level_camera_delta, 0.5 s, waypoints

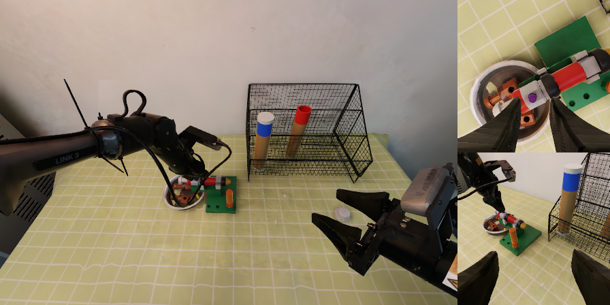R 171 310 159, -59 36 72, 79 4 62, 69. L -112 433 330, 13 96 26, 86 2 -52, 25. Camera 548, -2 73 69, 100 2 0

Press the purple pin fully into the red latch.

R500500500500500500501 L507501492491562508501
